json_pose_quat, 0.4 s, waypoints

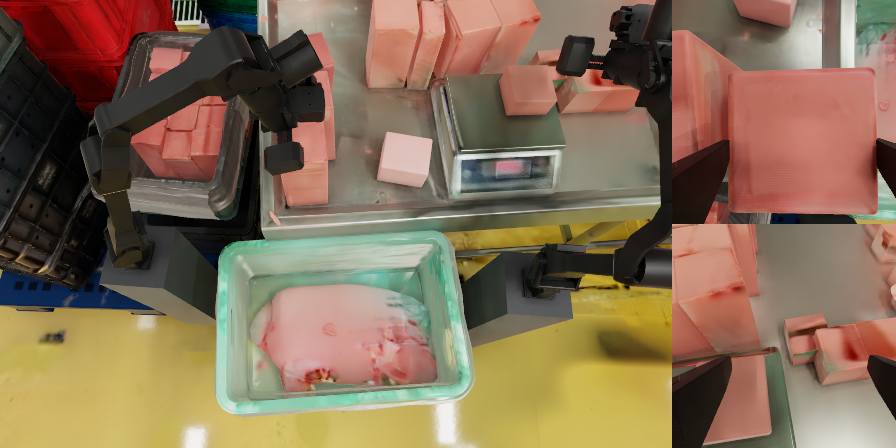R 355 -445 270, 77 -2 -64, -2 -100 0, 86. L 173 89 204, 6 -30 -95, -99 -16 -2, 86. Camera -246 -2 916, 35 1 -94, 7 -100 1
{"right": {"position": [0.355, -0.445, 0.270], "rotation": [0.004, 0.906, -0.011, 0.423], "gripper": 0.086}, "left": {"position": [0.173, 0.089, 0.204], "rotation": [0.094, 0.751, -0.642, 0.123], "gripper": 0.086}}

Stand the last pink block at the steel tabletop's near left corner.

{"right": {"rotation": [0.004, 0.906, -0.011, 0.424]}, "left": {"position": [0.164, 0.138, 0.232], "rotation": [0.095, 0.794, -0.584, 0.134]}}
